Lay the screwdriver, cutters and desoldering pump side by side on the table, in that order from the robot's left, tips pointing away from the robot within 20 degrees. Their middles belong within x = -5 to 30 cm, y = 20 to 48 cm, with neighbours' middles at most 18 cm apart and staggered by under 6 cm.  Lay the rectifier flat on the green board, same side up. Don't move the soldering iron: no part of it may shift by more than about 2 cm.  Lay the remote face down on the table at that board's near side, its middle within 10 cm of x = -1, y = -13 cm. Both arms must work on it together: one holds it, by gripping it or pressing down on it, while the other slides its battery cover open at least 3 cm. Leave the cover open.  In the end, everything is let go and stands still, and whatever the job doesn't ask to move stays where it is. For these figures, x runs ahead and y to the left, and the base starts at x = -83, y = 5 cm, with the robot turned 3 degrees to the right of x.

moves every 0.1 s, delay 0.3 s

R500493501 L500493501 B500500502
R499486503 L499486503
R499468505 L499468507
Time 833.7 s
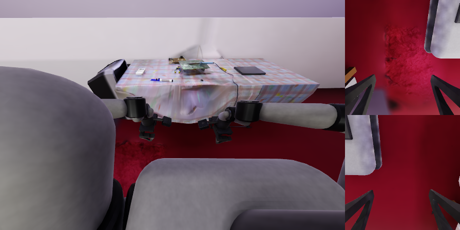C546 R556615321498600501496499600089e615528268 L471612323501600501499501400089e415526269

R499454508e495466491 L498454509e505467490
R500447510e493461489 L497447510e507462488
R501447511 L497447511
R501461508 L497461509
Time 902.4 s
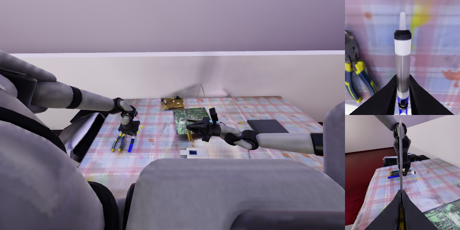C546 R516591316401499512511508599002e619541268 L443631330499600501600501504018e433518281

R490498491503496503498 L501500503
R496499496 L502499502
R498499498 L501500501
R499500498
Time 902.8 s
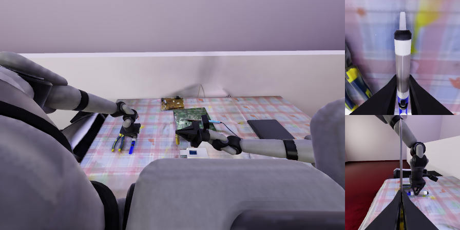C546 R506589309401483501501501600002e616553271 L443635330499600501600501504018e434520284

R499500498
R499499498
hold
hold
hold
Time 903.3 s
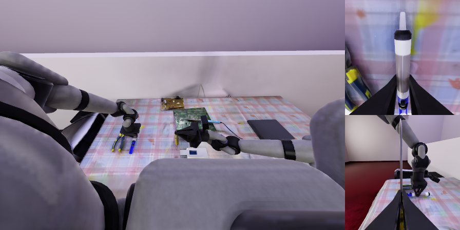C546 R505589308401483499499500600002e616554272 L443635330499600501600501504018e434520284

L500500500500500499519
L500500500500500499519
L499499500500500500516
hold
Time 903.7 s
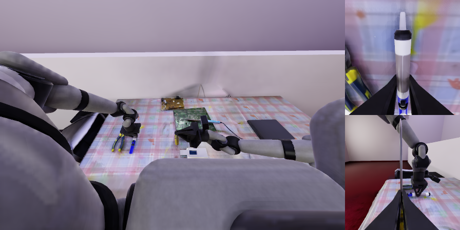C546 R505589308401483499499500600002e616554272 L443635330500600501600500504019e434520284

hold
hold
hold
L500494499
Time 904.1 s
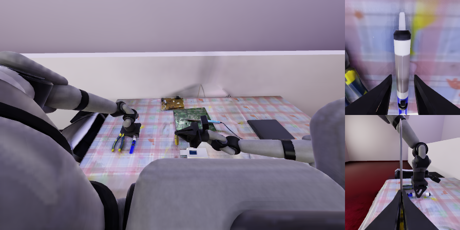C546 R505589308401483499499500600002e616554272 L444635331500600502600500504035e434520284

L500489499
L501478500501501500500
L501470498501502499500
L506470496506505494500
L511473495510508490500
L516482491514512486513
L518487491518514484513
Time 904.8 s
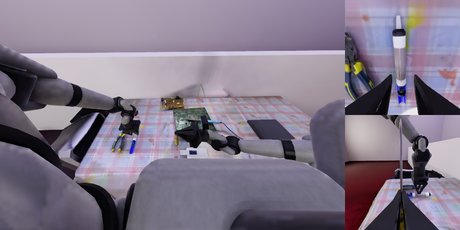C546 R505589308401483499499500600002e616554272 L445627331503600504600497501035e433515280

L521490489519515482508
L521490488519515481500
L522489489519515481500
L522489489518515482500
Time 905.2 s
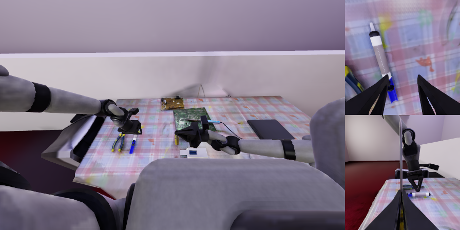C546 R505589308401483499499500600002e616554272 L453621328525594522596479481046e428508267

L523490489518516482500e487512478
L524493486518516481500e487516485
L522495483517515481500
L522497480516515482500
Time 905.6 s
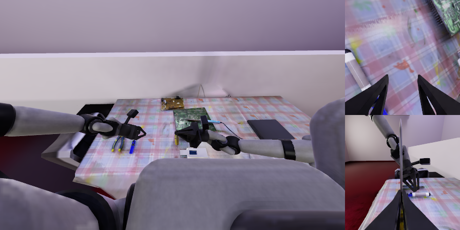C546 R505589308401483499499500600002e616554272 L462616324554576537581465452047e424508256

L521495484517516482500
L523495485517516482500
L525495486518517482500
L527494485518517481500
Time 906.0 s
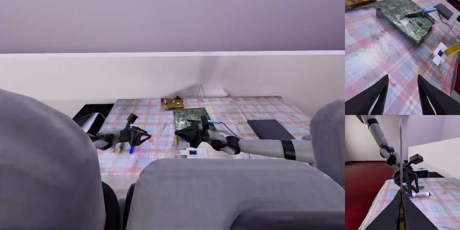C546 R505589308401483499499500600002e616554272 L472612320579547539558463427047e420515255

L526495484517517482500e498542519
L526495483517518482500e500544517
L526495483517517482500
L526497483515515483500
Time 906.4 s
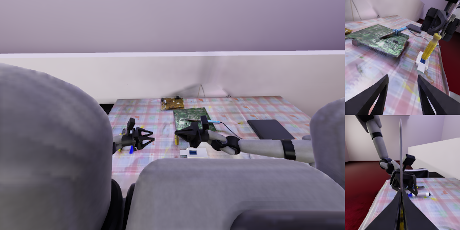C546 R505589308401483499499500600002e616554272 L480608315595516528532475408047e419528263

L533495488511511486500
L537493493509508490500
L539492497505505495500
L538492501502502498500
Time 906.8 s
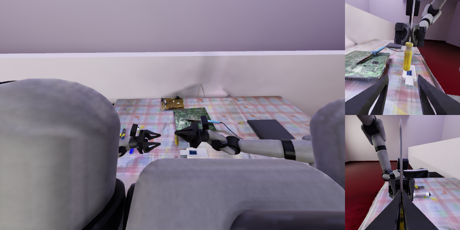C546 R505589308401483499499500600002e616554272 L490606309599489507506494400047e421543269

L532492501e504503506
L528493500e502503504
L517496501
L510500499
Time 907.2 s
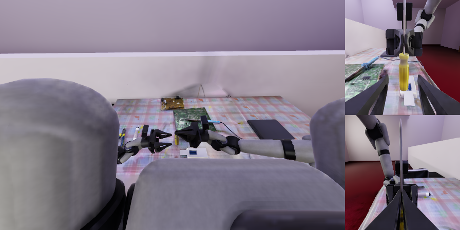C546 R505589308401483499499500600002e616554272 L504603309598482501501500400047e424548274

L505500498500500500460
L503500499500500500460
L502500499500500500466
L501500500500500500482
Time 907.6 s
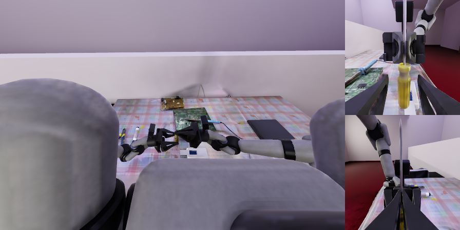C546 R505589308401483499499500600002e616554272 L510602309598482501501500400041e425549275

L501500500500500500482
L501499500500500500482
hold
hold
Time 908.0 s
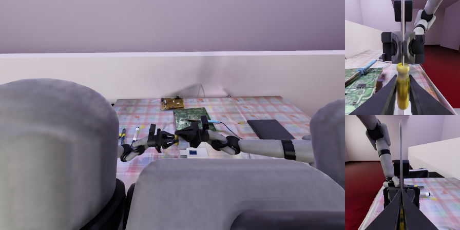C546 R505589308401483499499500600002e616554272 L510602309598482501501500400019e425549275

hold
hold
R500500500500500500538
R500500500500500500538
R500500500499500500529
R500500500500500500509
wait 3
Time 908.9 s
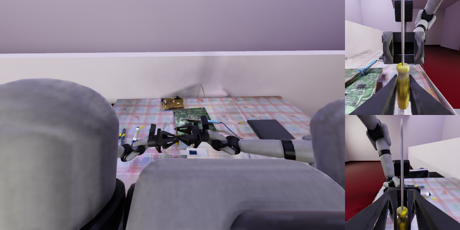C546 R505589308401483499499500600039e616554272 L511602309598482501501500400019e425549275

R505501501 L494501500499500501490
R511502501 L489502500
R524504500 L475504501495496504490
R535508502 L463506503492492507490
R541510503 L451509503487487513490
R540509502 L446509505484484516490
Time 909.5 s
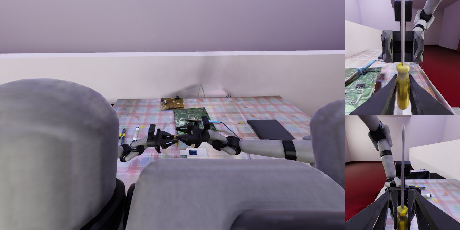C546 R507588307402482497497499600039e616553271 L509602308598482501500499400019e424548274

R531507502 L442507507483482518490
R521506501 L441506510483481519490
R511503501 L442505509483481519490
R506502501 L442505509482481519490
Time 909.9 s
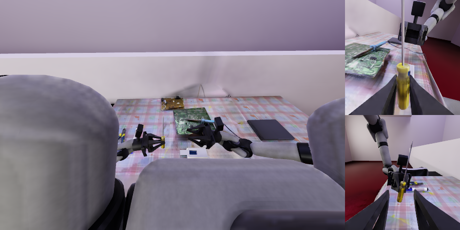C546 R520591308402483497498499600039e619549267 L491606308598502518518480404019e419535265

R503501501 L442505508482481519490
R503501501 L443504508483481519490
R503501501 L443504507484481519490
R503500501 L443504507483481519490
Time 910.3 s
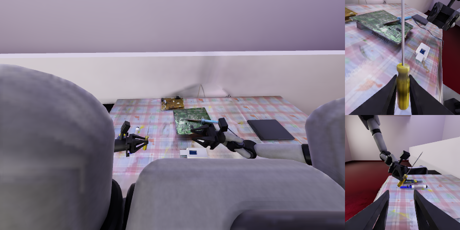C546 R524592308402483498498499600039e620548266 L469611310587536535547465419019e418519251

R503500501 L443504507483481519490
L444502509484481519490
L445503508483482518490
L445505506482482518490
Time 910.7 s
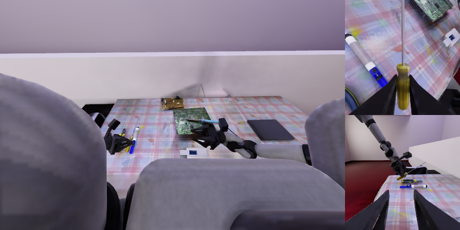C546 R524592308401483498498500600039e620548266 L447615311562567540575463445019e420510240

L444506506482482519490
L449506506483483518490
L453508505484484516490
L457512504485486515490
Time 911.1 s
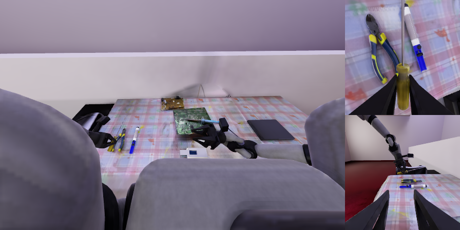C546 R524592308401483498498500600039e620548266 L424618312531590532594476476019e421508241

L471520501488490510490e494519528
L481525501492493507490e494521524
L492531496495496503490
L495534489496498501490
